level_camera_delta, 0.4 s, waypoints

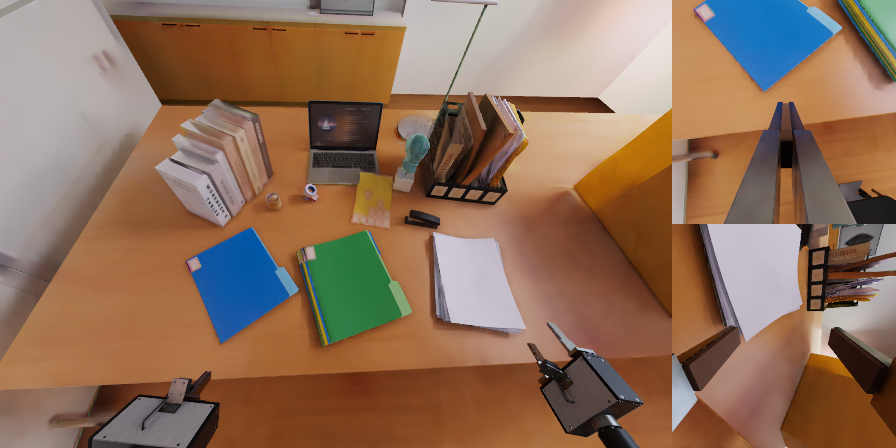R 528 614 87, 11 45 89, 12 -89 44, 74. L -244 597 5, 5 82 57, 100 0 -8, 0. Base. Camera 745, 4 83 55, 100 -4 0

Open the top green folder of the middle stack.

R500503502505495492501 L500500500500500500500 B500500500
